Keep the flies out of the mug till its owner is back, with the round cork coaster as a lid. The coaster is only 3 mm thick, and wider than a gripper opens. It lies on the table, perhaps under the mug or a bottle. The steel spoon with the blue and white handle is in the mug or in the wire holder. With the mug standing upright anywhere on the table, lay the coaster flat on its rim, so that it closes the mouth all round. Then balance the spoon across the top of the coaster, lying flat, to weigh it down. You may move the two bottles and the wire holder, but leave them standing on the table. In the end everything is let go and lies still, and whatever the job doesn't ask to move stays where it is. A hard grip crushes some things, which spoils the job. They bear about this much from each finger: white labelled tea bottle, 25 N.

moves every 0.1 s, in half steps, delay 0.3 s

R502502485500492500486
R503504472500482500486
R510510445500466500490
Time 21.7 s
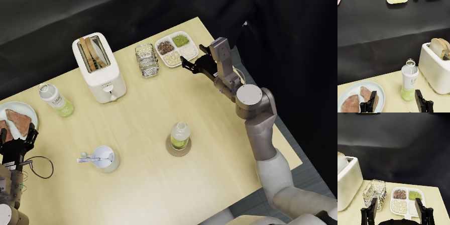C570 R513682369443528577580500560070e586707259 L387681301477526594597501523071e446702181

R514514422500454500500
R523518411501450498500
R524520407501446498500
R522522406501444498500
R523524409501446498500
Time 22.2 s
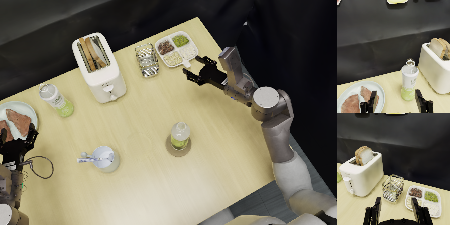C570 R513683355422527557560501580057e599705257 L387681301477526594597501523071e446702181

R521524407499446497500
R521522407499444497500
R519518411501446498500
R518518417501450498500
R512516437498462499500e544456531
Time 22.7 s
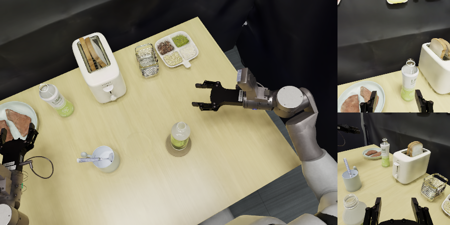C570 R516686329404525511512500599057e619698256 L387681301477526594597501523071e446702181

R508510460500474500500e544454531
R506512483500488496500
R501508494
hold
hold
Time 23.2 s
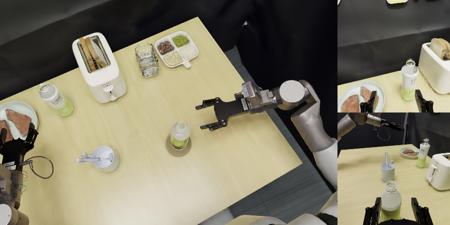C570 R519689312406525478477500597057e628689262 L387681301477526594597501523071e446702181

hold
R489504495
R476508490
R456514480e501496510
R443516475e496498514
R446518474500498500495
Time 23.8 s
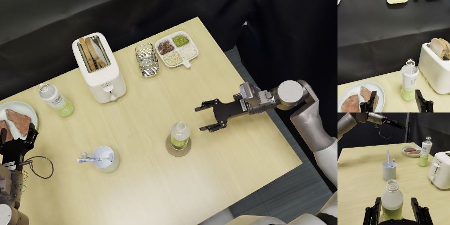C570 R518690312406526478477500597057e628689263 L387681301477526594597501523071e446702181

R450512482502498501495
R463506487499500502490
R476502493499500502490
R488502497500500500490e499498506
R496500500500500500490e503494507
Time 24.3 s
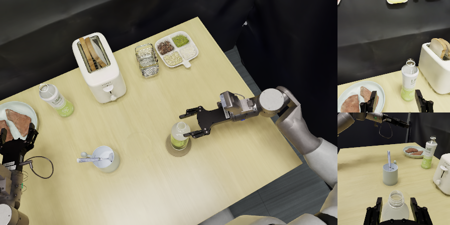C570 R506694307406526478477500597051e626690266 L387681301477526594597501523071e446702181

R500500500500500500490
R500500500502500501490
R500500500502500501490
R500502500500500500490
R500502500500500500490
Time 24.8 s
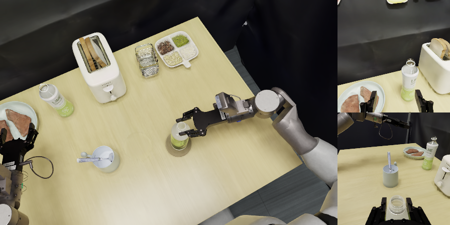C570 R504694306406526478477500597034e625690266 L387681301477526594597501523071e446702181

R500502500500500500493
R500502500500500500495
R500502500500500500495
R500502500500500500505
hold
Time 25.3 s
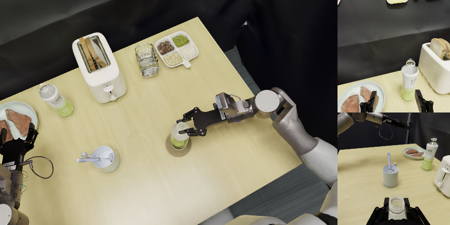C570 R504694306406525478477500597027e625690266 L387681301477526594597501523071e446702181

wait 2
R500492500
R500482500
R490470517500504500500
R478458536502508501500
R456466569502514501500
R438480594501520503500
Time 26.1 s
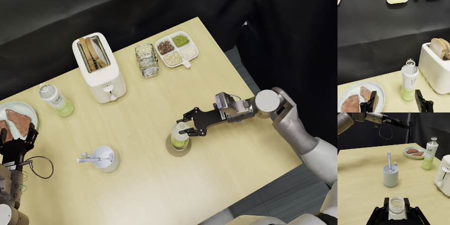C570 R503693307406526478478501597027e624690267 L387681301477526594597501523071e446702181

R426488610501524503500
R423490612501526503500
R423490612502524504500
R426490607502522504500
R441498581501518503500
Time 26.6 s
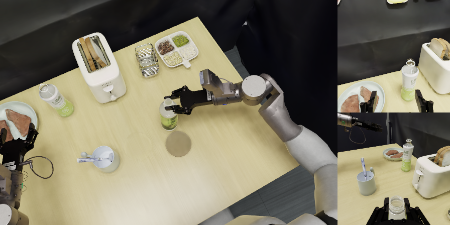C570 R491691328404527495495501600027e612693276 L387681301477526594597501523071e446702181

R457506556501512503500
R476514528501506503500
R489514510
R497506501
R498502499
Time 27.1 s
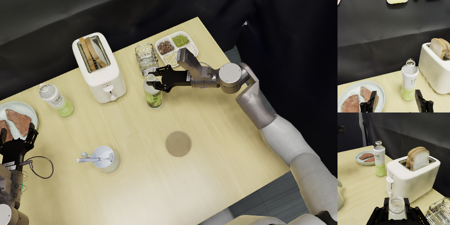C570 R477693349404526511511500599027e596694284 L387681301477526594597501523071e446702181

R498500499500500500522
R500500500500500500522
R500498500499500502516
R500496500
R498496499
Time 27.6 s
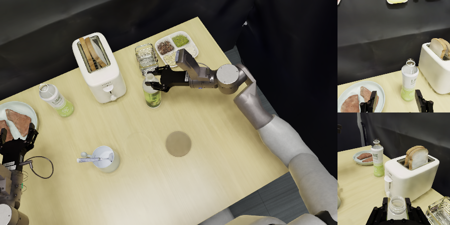C570 R477695349404526511512499599038e595694284 L387681301477526594597501523071e446702181

R498496499
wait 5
R513496498
R525494497
R548500490500498496500
R565506478500496493500
R569534455501492487523
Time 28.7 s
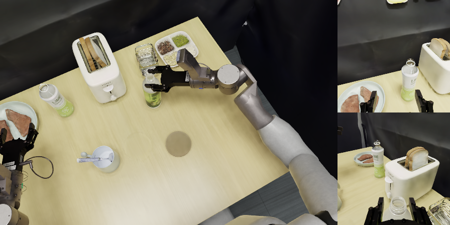C570 R478694349404525511512500599047e596694283 L387681301477526594597501523071e446702181

R565562434501488479523
R560586417499482474515
R558596409500480472500
R556600403499480471500
R557602402499480471500
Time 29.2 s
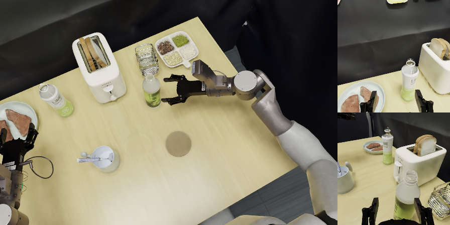C570 R492701339406534505504498600068e610693278 L387681301477526594597501523071e446702181

R554596407500480472500
R552592410499482474500
R539568432500486481500
R527548451499490486500
R515524476500494493500
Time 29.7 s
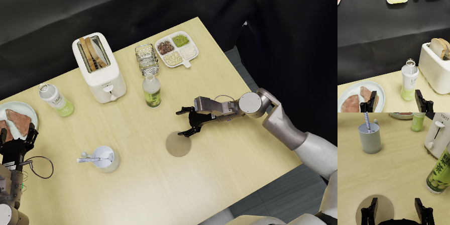C570 R505723316417555490487498599069e623688272 L387681301477526594597501523071e446702181

R508510491
R504504498
R503504499
R503504499
R503504499
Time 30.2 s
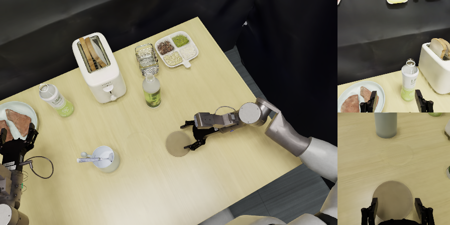C570 R509731308422561485481500598069e627686270 L387681301477526594597501523071e446702181

R503504499
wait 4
R488506497 L514508492503498495467
R476510493 L528518482505496489467
R450518486 L558538463511494478477
R430528484 L576550448515492472494
R426530479499498502500 L592562437516490465500
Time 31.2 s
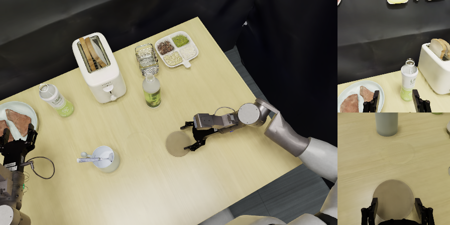C570 R509733308423561485481500598069e625687270 L389682300477525594597499524053e450703180

R431530482 L594562433516488463500
R454526491 L597566433516488463500
R474522496 L597566433516488463500e640466416
R490514501 L593566432515490464500e619448408
R495510501 L593566435514492466500
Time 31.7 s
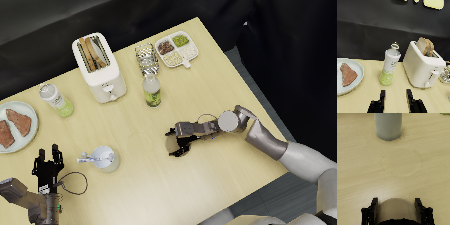C570 R495741303423561484480500598069e615694271 L409694287475519595591471530039e480708170

R496506502 L571550452509494473500
R499506502 L550536467504496481500e534458448
R499506502 L523512486502498492500e501478461
R500506500 L512510496
R500506500
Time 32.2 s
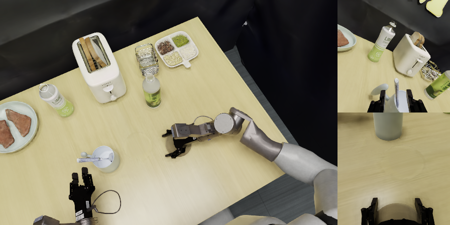C570 R492743303422561484480500598069e613696271 L428707273472514595577445531039e506698154

R502506501
R502506501
R502506501
R502506501
R502506501
R502506501
R502506501
R502506501
R503506499
R503506499
R504504500 L497500510500500500495
R508504502 L494502517500500500495
R516502505 L490506536e451520503
R525502508 L486510550e433526506
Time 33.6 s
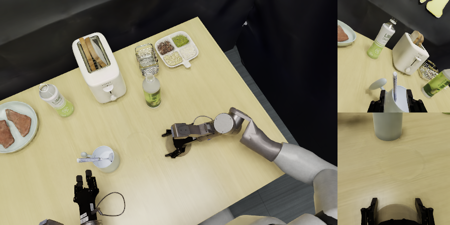C570 R492743303422561484480500598070e613696271 L430709272472514595576443531038e505696150

R540502515 L489506549501502503489
R550500521501502498500 L490504543501502503489
R563500531499506497500 L491504530501500503493e454512503
R573500535 L495504520e450504490
R578502541500506500500 L501502510499502502475
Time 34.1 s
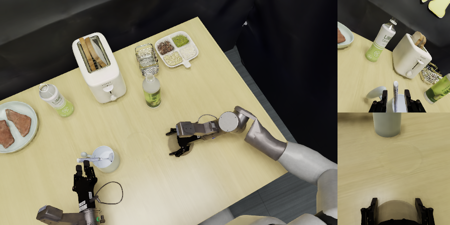C570 R497743305422561485480500598070e616694271 L428710281472514595576443531029e496700152

R582502543500506500500 L501500503500502500475
R583500541501506498500 L499500502500500500486
R582502543501506498500 L499500502500500500491e475496487
R581500540501506498500 L499500502500500500491e472496485
R583500541499506497500 L502502501500502500491
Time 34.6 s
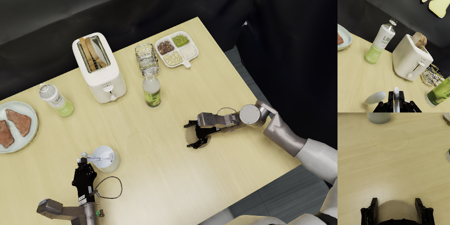C570 R515743314421561488485500599070e626687269 L427711284471514595576443531010e489701152

R583500541498506499500
R582500543500506500500
R580500542500506500500
R580500542501506498500 Le481496489
R578500541501506498500 Le481496489
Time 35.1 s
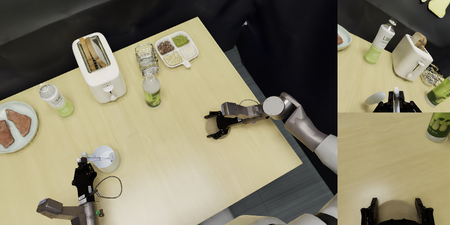C570 R535743324421561491489500599070e634680268 L427711285472513595576443531010e487701151

R578500541501506498500
R569500537500506500500
R562500533
R552500527500504500500
R545500525
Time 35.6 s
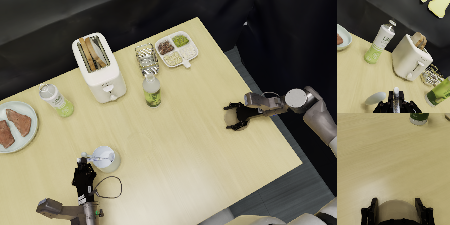C570 R553743334421561495494500600071e638674268 L427711285472514595576443531010e485701150

R532500517
R521500512501502498500e506482509
R510498506e508484507
R505500503
hold
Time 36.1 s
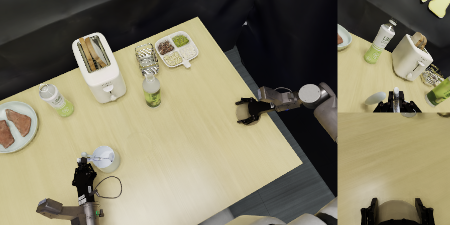C570 R564743339421561497497500600071e639673269 L427711285472514595576443531010e484701150

hold
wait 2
R503498502 L497486498
R510498503 L495474497
R522500511 L487444494
R530500516 L483424494
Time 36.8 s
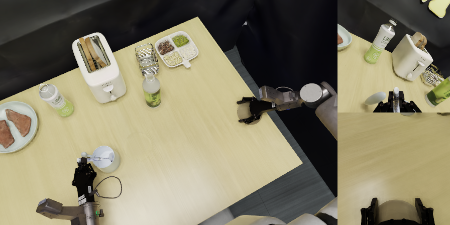C570 R565743340421561498497500600071e639671270 L427711285472514595576443531010e484701150

R535500519e501486514 L478406494
R534500518e501484517 L476400493
R528500515 L473410495504500498491
R519500511 L471420498506500494491
R507492504 L464460509512500477491
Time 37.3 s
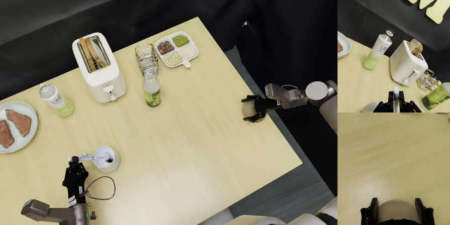C570 R571743342421561498497500600071e639670272 L424697283472515595575442531010e482701151

R499486502 L458490519518502462491
R501472503494510506500e518466501 L449526525518502450491
R503462507489518510500e524454498 L447536529522502445491
R527468502478532513480 L447542529523502444491
R538470502471544520480 L447542529521502442491e477510549
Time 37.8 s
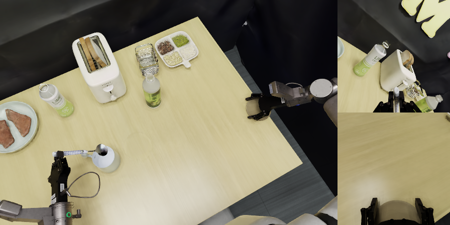C570 R574742344421561498498501600071e640668273 L417688285477512597561425524010e478706161

R551478501467550520487 L449540530519502446491e469506540
R554480500466552521500 L450540528518502450491
R551484496466550521500 L464530520516502463491
R550488495466548521500 L475520515508500475491
R536490494475536515500e517508445 L488506509505500489491e484498500
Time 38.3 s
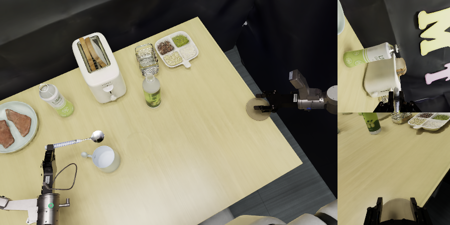C570 R581732347414547518532524592052e646657269 L405698293484503599517402506010e475709173

R525490497484524511500e510514452 L495498504e484496488
R508488502493512508500
R501492503500504504500
R496494502
R496494502
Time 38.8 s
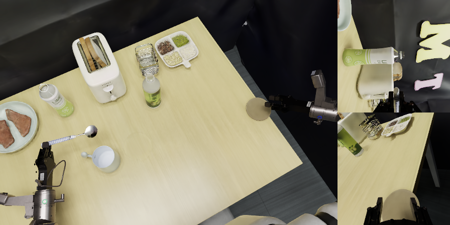C570 R591730347416542535553548570052e651654259 L401701295485500599502400500010e471709177

R496494502
R496494502
R496494502
R497496501
hold
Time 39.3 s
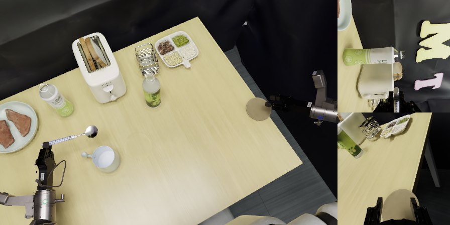C570 R591730347416541536553548569052e651654258 L401701295485500599502400500010e471709176

hold
hold
R502502504494506506481
R508504507489510514481
R518512509479518527487
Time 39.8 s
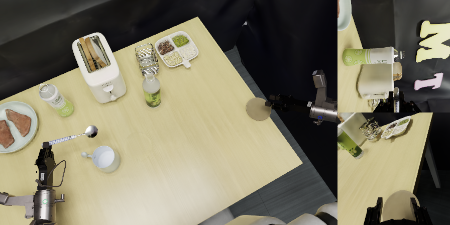C570 R590729348416540536553548570052e650655258 L401701295485500599502400500010e471709176

R526516516473526537500
R528520519470530542500
R526518523468532546500
R528516524466532548500
R529516522466532548500
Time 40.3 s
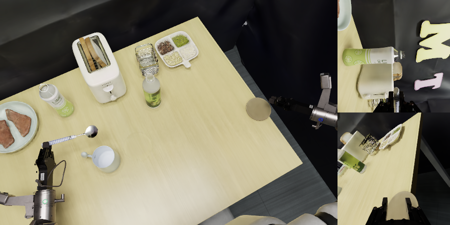C570 R594731350414528543549570552033e649661258 L401701295485500599502400500010e471709176

R527522521468530546500
R525528517468530546500e465562481
R514538511473524540500e459562487
R506546506478518536500
R489538495485510524490
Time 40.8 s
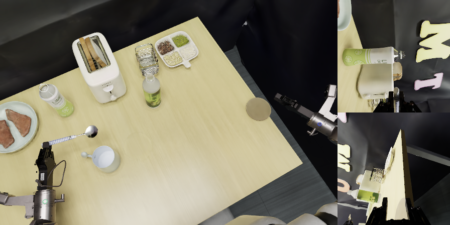C570 R601735355421508561522596516033e642675255 L401701295485500599502400500010e471709176

R476530485492506514490
R470516480496502507487
R470510477498500503492
R480504483500500500495
R488504488
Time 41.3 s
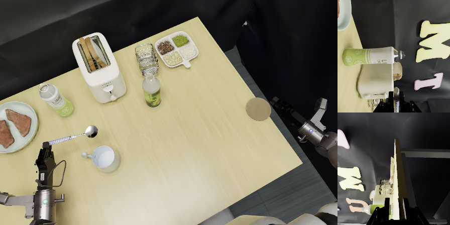C570 R599743354428500569501600501023e635686253 L401701295485500599502400500010e471709176

R497504493498500499483
R499504497498500499483
R501504498498500499492
hold
hold
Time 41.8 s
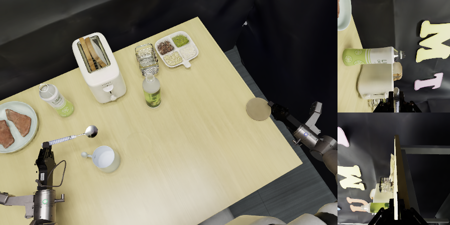C570 R596744351428500569500600500006e635686249 L401701295485500599502400500010e471709176

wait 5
R500488500
R500478500
R484456495
R470442491500496500499
R437428480502490501499
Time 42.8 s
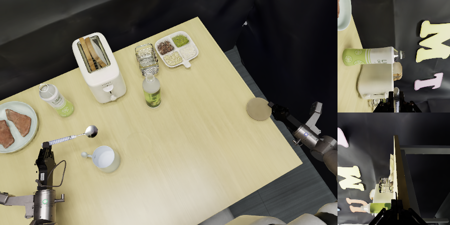C570 R596743351428500569500600500003e636685248 L401701295485500599502400500010e471709176

R414426476501488498499
R397424470500486500499
R392422470502486501499e505490465
R390422469502486501499e498500468
R391420471502488501499
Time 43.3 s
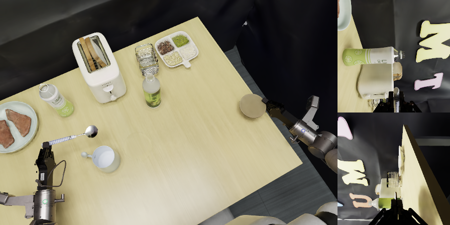C570 R582727348424501565500600499003e642678241 L401701295485500599502400500010e471709176

R387430471502488501499
R381440468502486501499
R375456466501486503499
R370466468502486504499e467544520
R365472467501484503499e458554523
